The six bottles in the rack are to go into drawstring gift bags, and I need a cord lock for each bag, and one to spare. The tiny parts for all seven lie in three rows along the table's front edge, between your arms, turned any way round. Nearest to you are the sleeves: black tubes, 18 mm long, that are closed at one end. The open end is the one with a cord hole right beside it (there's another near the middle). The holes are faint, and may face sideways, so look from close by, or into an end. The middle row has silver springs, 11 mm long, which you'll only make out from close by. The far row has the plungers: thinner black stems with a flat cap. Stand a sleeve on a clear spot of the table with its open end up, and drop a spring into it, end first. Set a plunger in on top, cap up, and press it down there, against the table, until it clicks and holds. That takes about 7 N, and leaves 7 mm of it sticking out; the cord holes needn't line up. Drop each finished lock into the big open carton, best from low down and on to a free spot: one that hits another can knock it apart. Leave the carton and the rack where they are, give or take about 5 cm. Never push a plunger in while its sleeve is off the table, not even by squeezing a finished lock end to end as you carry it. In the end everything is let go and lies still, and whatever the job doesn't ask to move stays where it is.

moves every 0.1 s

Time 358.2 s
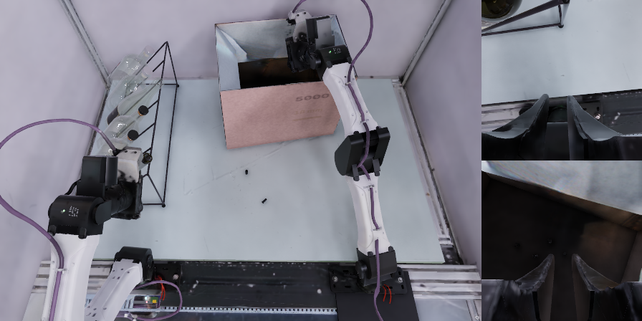C559 R535683448465555576591499542019 L431689329508583556599500486020

R495437457502488502500
R493442449500485502500
R492443440498483501500
R490443429497480500500
R492451442499484501500
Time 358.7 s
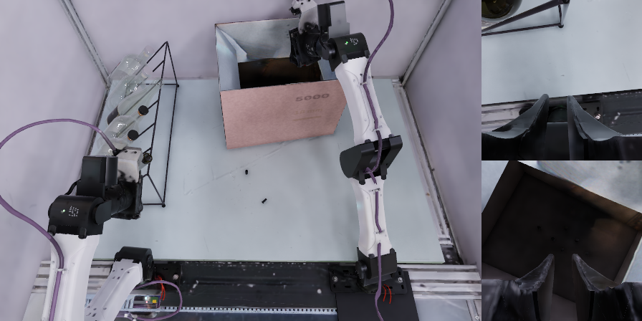C559 R534668436456555571585500553019 L431689329508583556599500486020

R490452437499482500500
R488466437497481499500
R487477434494479497500
R486482433493479496500
R487490434493477495500
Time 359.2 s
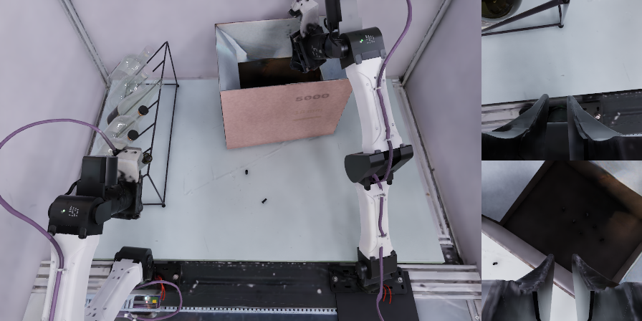C559 R531657416444559559572499569019 L431689329508583556599500486020

R487496434492476493500
R489498445493479494500
R489507448492479493500
R489514449491477491500
R491509458493482493500
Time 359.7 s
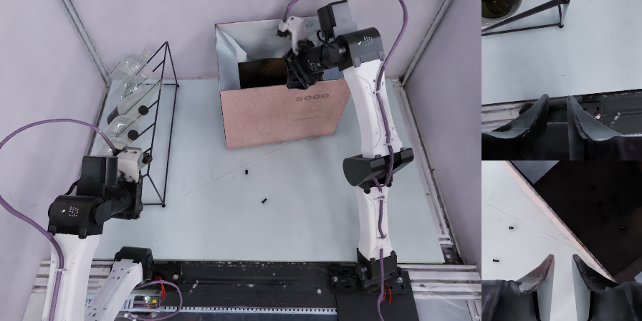C559 R528660403440568542557499582019 L431689329508583556599500486020

R490515458493480492500
R490521458492479491500
R489529456492476488500
R488535454491474486500
R488530457495474487500
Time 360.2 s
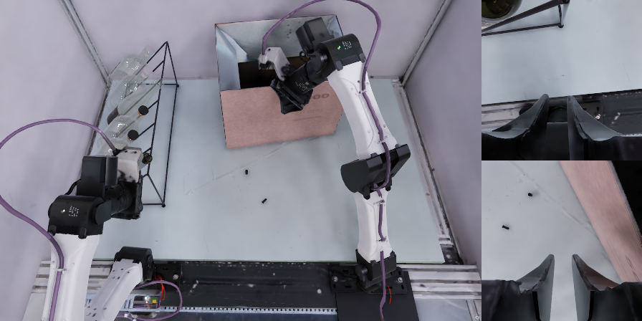C559 R523673389444581517532502595019 L431689329508583556599500486020

R489526462499474487500
R492528463500475486500
R492527467502475486500
R492528469503476486500
R493528471504476486500
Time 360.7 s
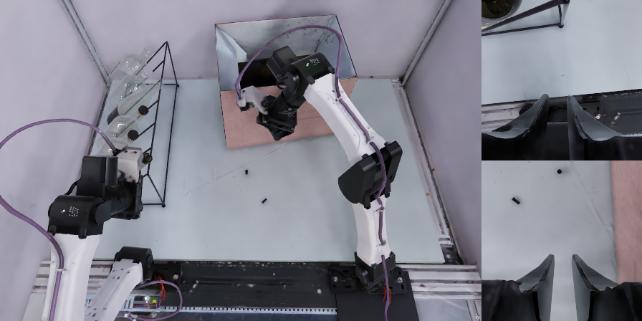C559 R518688377458591499501501600019 L431689329508583556599500486020

R493529472505476486500
R493528473506476486500
R493528473506476486500
R493528474507476486500
R494528474508477486500
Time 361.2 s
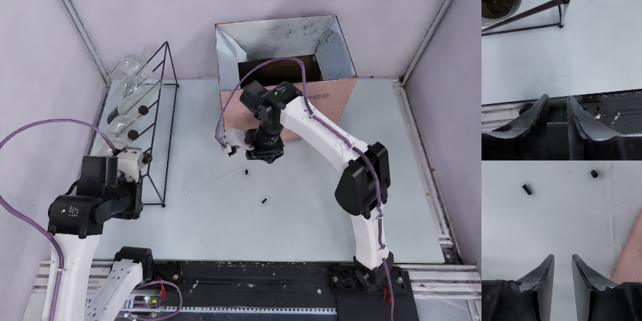C559 R513703366477597493470499595019 L431689329508583556599500486020

R495528475508477487500
R495528475509477487500
R494527476510477488500
R496527475510478487500
R497527474510478487500
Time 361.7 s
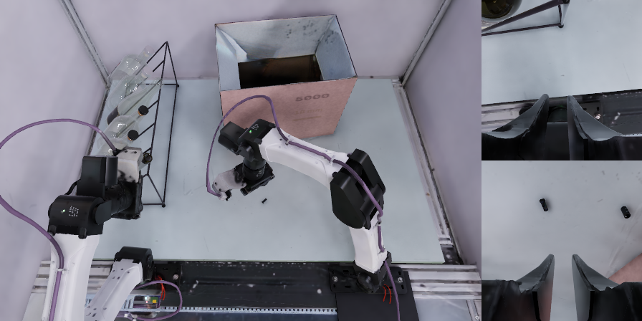C559 R510717357494600498445498584019 L431689329508583556599500486020

R500515483508485491500
R502511488507488493500
R502507492506490495500
R503511492506491495500
R502514490504492495500
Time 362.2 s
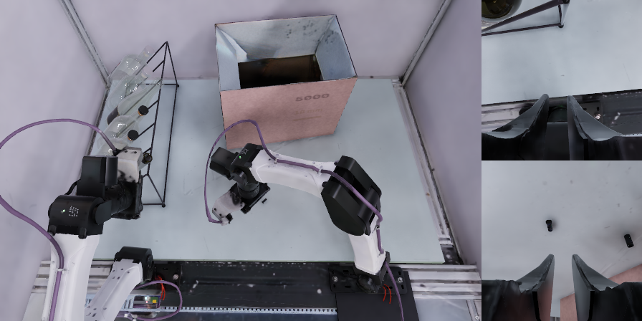C559 R508726351502600507430497571019 L431689329508583556599500486020

R503508492502495497500
R505507495501497497500
R508507495500499496500
R510509494499499495500
R511510492498499495500
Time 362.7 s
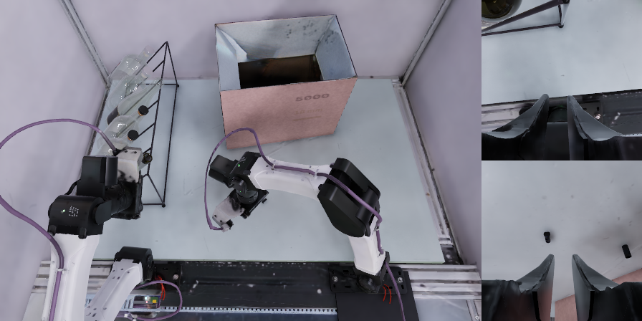C559 R507729351502599511428494569019 L431689329508583556599500486020

R511510492497499495500
R511510491497499495500
R511510491496500494500
R512512490496500494500
R512510490496500494500
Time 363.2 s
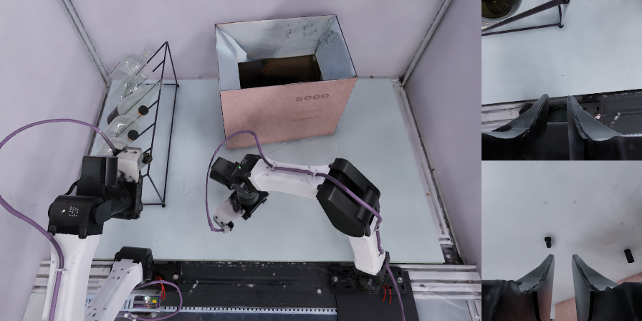C559 R507731351502599511428494569019 L431689329508583556599500486020

R513510490496500493500
R512508491496500493500
R511507491496500494500
R511507491496500494500
R511507491496500494500
R511507491496500494500
R509506492497500495500
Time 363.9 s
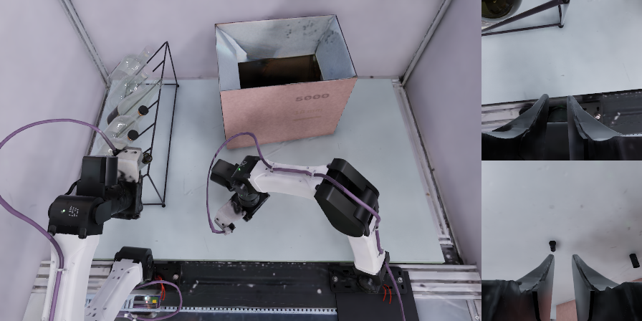C559 R508733350503599510427496569019 L431689329508583556599500486020

R508504494497500496500
R505501497
R502499499
hold
hold
